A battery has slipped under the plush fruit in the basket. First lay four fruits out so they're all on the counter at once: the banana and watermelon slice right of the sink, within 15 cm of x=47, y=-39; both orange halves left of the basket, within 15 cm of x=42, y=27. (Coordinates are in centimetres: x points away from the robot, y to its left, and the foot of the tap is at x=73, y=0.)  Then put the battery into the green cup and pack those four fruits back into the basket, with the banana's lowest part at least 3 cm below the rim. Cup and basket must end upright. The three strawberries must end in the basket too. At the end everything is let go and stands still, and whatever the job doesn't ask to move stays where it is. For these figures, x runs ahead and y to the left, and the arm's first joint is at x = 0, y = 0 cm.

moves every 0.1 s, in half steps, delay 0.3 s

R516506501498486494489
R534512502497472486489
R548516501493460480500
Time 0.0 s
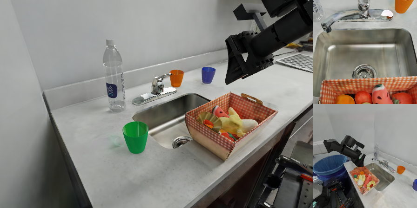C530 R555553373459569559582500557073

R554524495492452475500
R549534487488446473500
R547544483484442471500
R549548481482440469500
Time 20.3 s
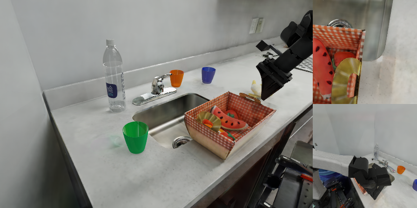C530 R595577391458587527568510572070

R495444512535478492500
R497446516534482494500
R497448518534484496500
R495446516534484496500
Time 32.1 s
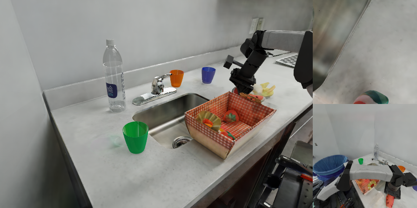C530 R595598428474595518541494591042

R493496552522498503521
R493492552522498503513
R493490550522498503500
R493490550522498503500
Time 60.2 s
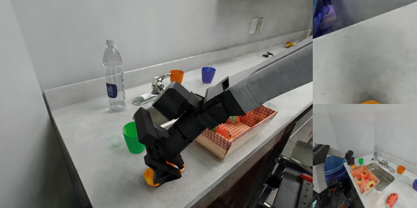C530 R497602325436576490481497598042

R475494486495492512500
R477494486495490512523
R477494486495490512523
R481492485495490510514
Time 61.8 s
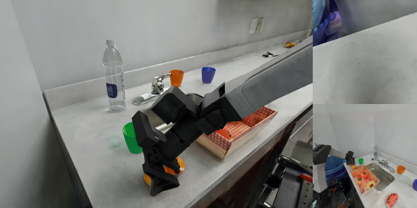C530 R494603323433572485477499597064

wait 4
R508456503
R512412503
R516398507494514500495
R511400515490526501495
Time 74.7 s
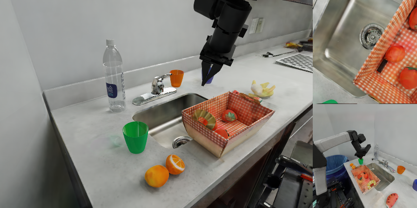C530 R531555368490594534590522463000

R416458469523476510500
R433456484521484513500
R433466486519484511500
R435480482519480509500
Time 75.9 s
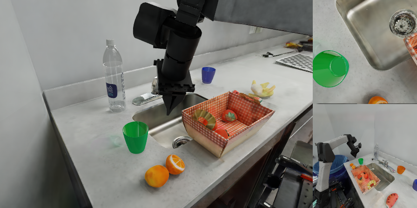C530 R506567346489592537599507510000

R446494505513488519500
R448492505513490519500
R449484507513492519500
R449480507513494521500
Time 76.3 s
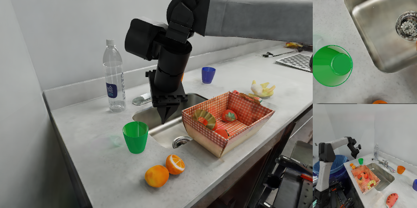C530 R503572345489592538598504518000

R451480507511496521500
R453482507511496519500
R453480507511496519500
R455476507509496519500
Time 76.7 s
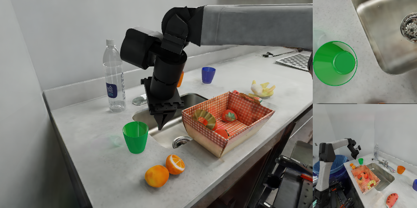C530 R501576344488591539597503523000

R459472507509498521500
R461468510509500521500
R463466510509500521500
R463462510509500521500
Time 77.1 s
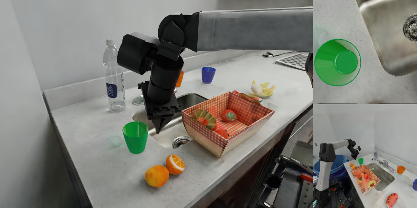C530 R500578344488591539597502525000

R463462510509500521500
R465464508507500520500
R472466506505500516500
R482470505505502514500
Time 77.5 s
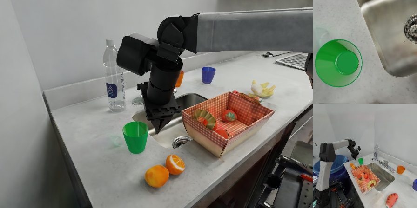C530 R499578344487591540597503526000

R490476503503502510500
R500486500
R504488498
R506488498
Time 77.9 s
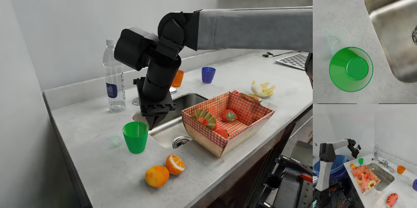C530 R495576345481589542596508526000

R508490499
R506496498
R506500498
R506508498
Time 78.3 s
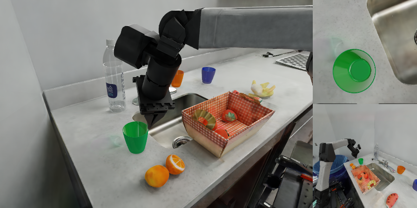C530 R494575345479588543596510526000

R506510498
R506510498
R504508498
R504506498
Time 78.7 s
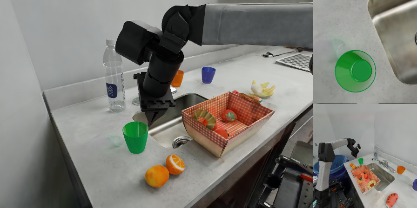C530 R494573345478587543596511526000

R504506498
R502506498
R502504500
hold
hold
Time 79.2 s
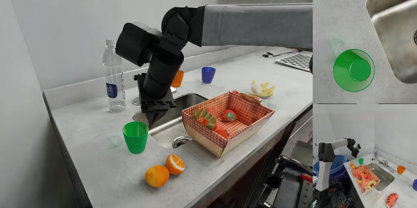C530 R495574345479588543596511526000

R487510515500486498500
R472516530502472496500
R459524543504458494500
R446530555504450496500
R444536557504448494500
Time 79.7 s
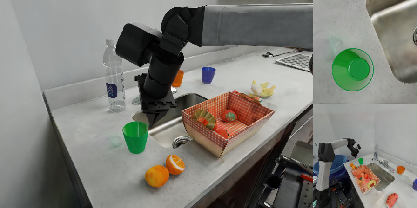C530 R495574345479588543596510526000

R444536555504444494500
R445536547504444496500
R451540539504444496500
R462554528504458498500
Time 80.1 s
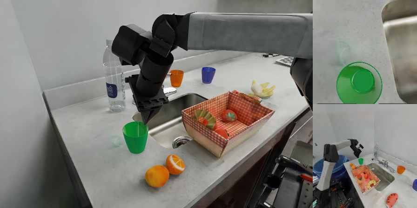C530 R490577352474588539589505546000

R469560520502472500500
R473562514500482502500
R477554511500488502500
R477550513500492504500
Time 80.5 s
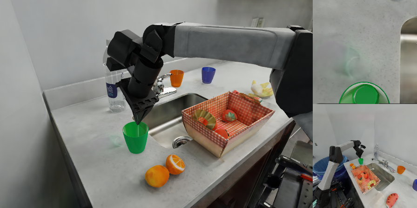C530 R485581357469588535578503563000

R481548511500494504500
R481544511
R483538511
R481530511
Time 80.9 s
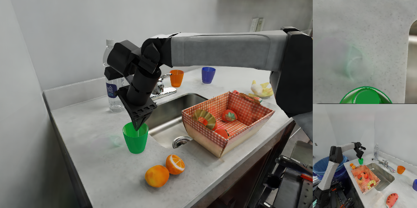C530 R484588357467588533574502567000

R483528511
R487530509
R487530509
R487526509500496502522
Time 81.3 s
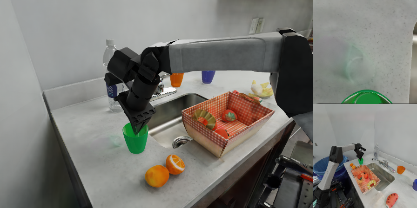C530 R483591358467588533574502567000

R487520509500496502522
R487516509500496502519
R487518509
R487516509
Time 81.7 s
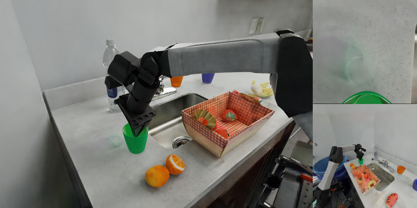C530 R483593358467588533574502567013

R487516509
R490514507
R492510507
R494500506
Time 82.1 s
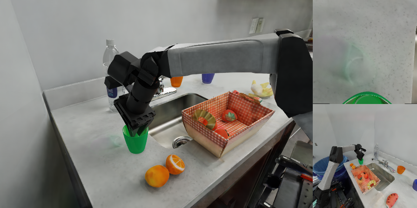C530 R483594358467588533573502568023

R494496504
R496494500
R498498500
hold
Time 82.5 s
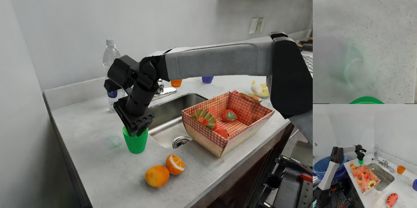C530 R482596359466588532573503569023

hold
R504456500
R506410502
R520402503496512502500
R544420503492524503500
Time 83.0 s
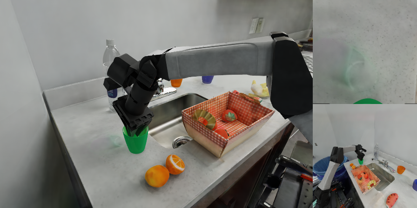C530 R481595359465588532572503569023

R566472496482538497500
R570490495478546497500
R564480496480552505500
R560464498483556511500
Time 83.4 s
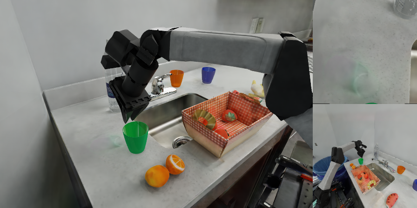C530 R478582361460585535574507567023

R564448504487558515500
R561438512491558519500
R569438516491558521500
R573442519491558521500
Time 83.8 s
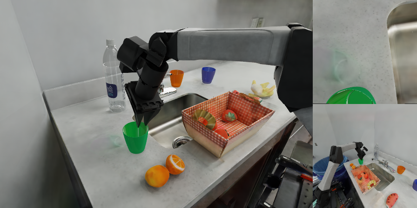C530 R489585361471590532588512546023

R575448519491558521500
R571450519491558519500
R563454514491556519500
R557458510491556519500
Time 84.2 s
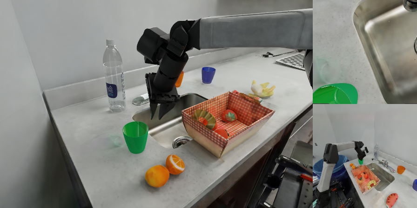C530 R500580363475591534596519520023

R560462506491556517500
R560464506489556517500
R562464508489558517500
R566464508489558515500
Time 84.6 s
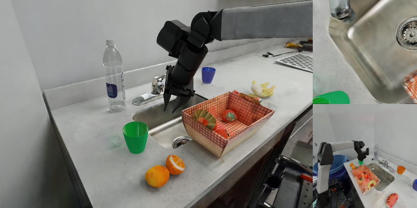C530 R510576367477591535596527493023

R568468504487558515500
R570470501485556515500
R555478493489542509500
R551478491489538509500
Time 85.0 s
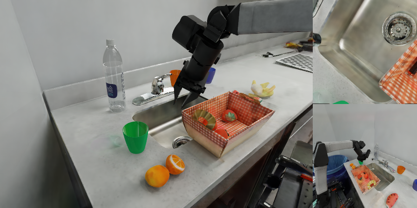C530 R516573369479591536590532470023

R545480489490534507500
R549482487488534507500
R541484487490526505500
R541486487492524505500
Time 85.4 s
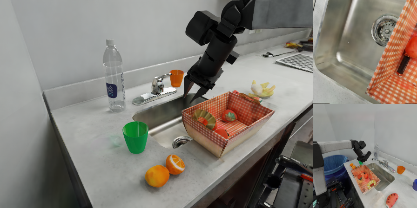C530 R524570372482592536577536447023

R535486484492522503500
R535488482492522503500
R537486484492522503500
R537484484494520506500
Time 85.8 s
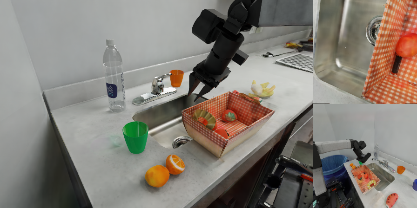C530 R527568373484592535570536438023

R539484484494520506500
R531486484494516504500
R523490483496510502500
R519492481496506500500
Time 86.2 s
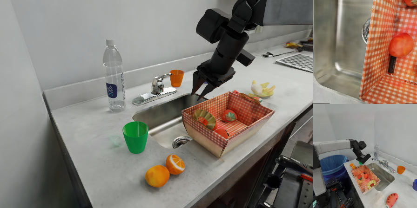C530 R530568373485593534564536432023

R517492481496506500500
R517492481
R517492481
R515492483
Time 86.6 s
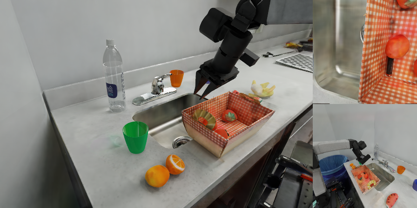C530 R532567374485593534560536428023

R511494489
R504498494
R500504498
R500504500
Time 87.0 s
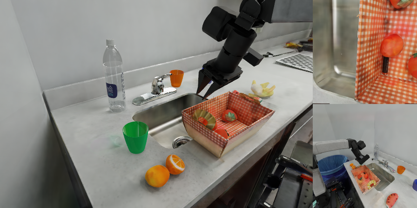C530 R533566372486593533558535427023

R500504500
hold
hold
hold
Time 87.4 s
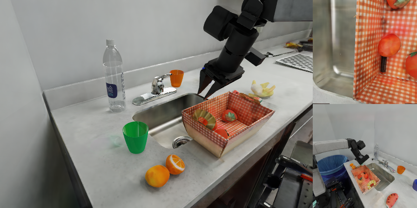C530 R534566371486593533558535426023

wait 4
R503528510
R509556519500498498500
R514578525
R508558529502498500500
R498556530506498504500
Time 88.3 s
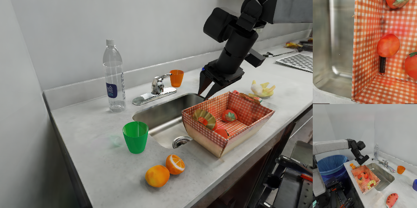C530 R535569371487594532558533426023

R490560531506496504500
R492578528504496504500
R492586526
R488584523
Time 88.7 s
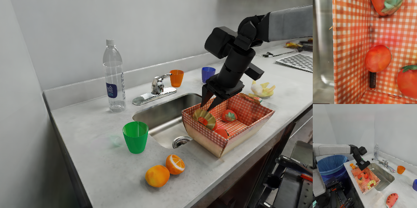C530 R538579373489595530558531424023

R485572521506496502500
R483554521506496502500
R482542523508496505500
R483536521506498504500
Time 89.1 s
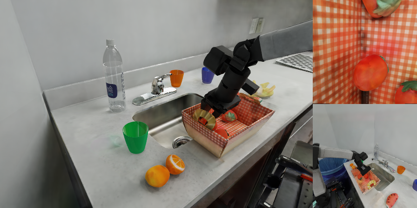C530 R539592373489595529558529424023

R487536517
R489530513
R491528511
R491528509
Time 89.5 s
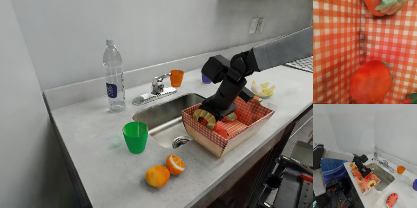C530 R538598375488594531558532425023

R493530510
R493534508
R493534508
R495528508500498498493
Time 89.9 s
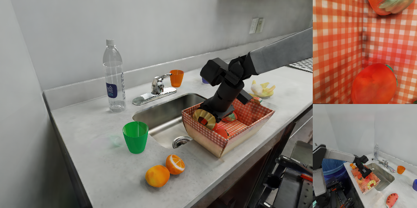C530 R537600376487594532558533426023

R496522506500498498493
R498518506500498498490
R498516504500498498492
R498518504500498498493
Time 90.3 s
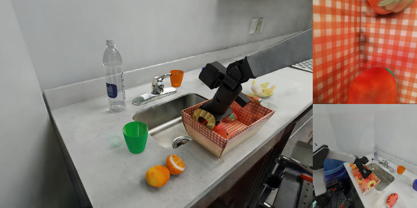C530 R537603377487594531558533425015

R500518500498498496494
R500518500498498496495
R502516498
R504510498
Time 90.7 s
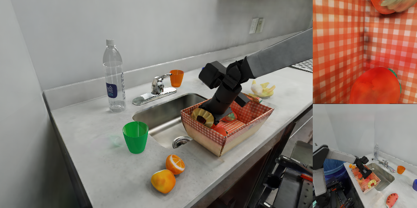C530 R536603377486594532558534426004

R506508496
R506508496
R506506496
R506506496
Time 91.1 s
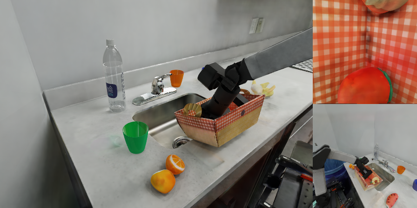C530 R535604378486593533558535426000

R506506496
R506504494
R506504494
R506504494
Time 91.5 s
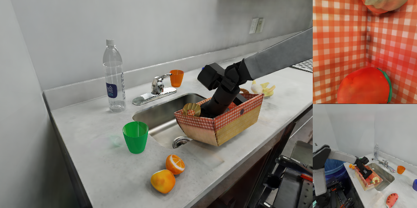C530 R535604378486593532558535426000

R506504496
R506504496
R506504496
R506504494
R506504496
R506504496
R506504496
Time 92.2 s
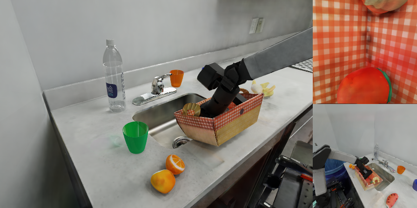C530 R535604378486594532558534426000

R502502496
R500500498502498500500
R502498496
R504498494
R509498491
R511498487
R513498485
R513496485
R513496485
R511494485
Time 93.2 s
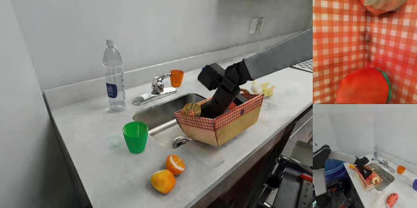C530 R536604378486593533558535427000

R503490490
R501490492
R500490494
R500490494
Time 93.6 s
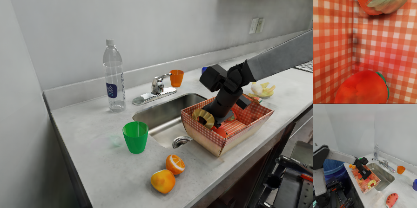C530 R538605376487594532559533426000

R500490494
R501490492
R500490494
R498490496
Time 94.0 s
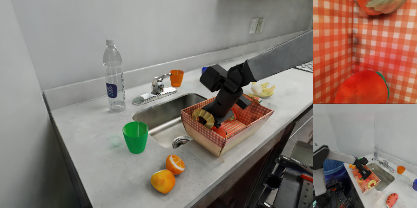C530 R538605376487594532559533426000

R496490500
R494492500
R492492501
R492492501
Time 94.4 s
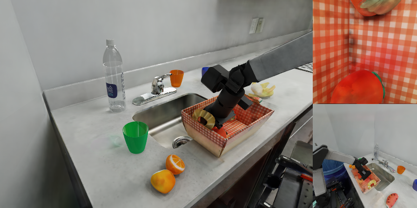C530 R539605375488594532559533426000

R492492503
R492492503
R492492505
R492492505
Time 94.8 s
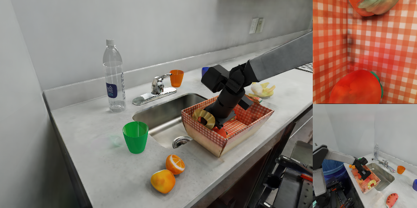C530 R539605374488594532559532426000

R503454492
R515418481502500502500
R525382478500500504540
R527360484501502508540
R535362486499504510530
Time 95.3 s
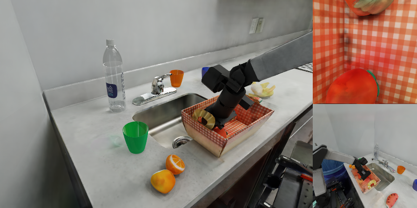C530 R540603373489595530560530426000

R549374479495506510508
R568410470492506507500
R574438465492504507500
R568458466492502507500
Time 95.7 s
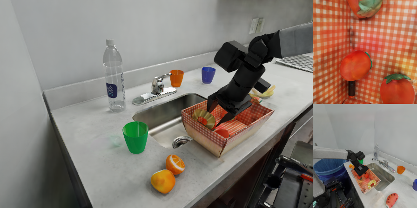C530 R545584368487595530559531426042

R568478464494500506500
R570492464494500506500
R568498466494500506500
R547522483498500506500
